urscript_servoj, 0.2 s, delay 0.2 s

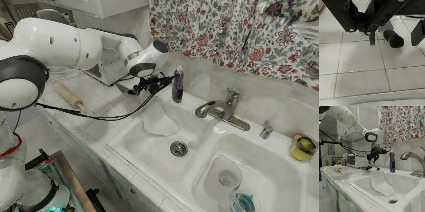R joints -21 16 20 -106 24 119 -104, 617 74 110, -1 44 -90, 100 2 0, 60. Camera 187 -490 687, 51 50 -70, 70 -72 0
servoj([-0.3617, 0.2826, 0.3535, -1.8535, 0.4104, 2.0682, -1.8202])
rq_move(83)

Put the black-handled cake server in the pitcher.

servoj([-0.3077, 0.3735, 0.3884, -1.7466, 0.4133, 2.0349, -1.8342])
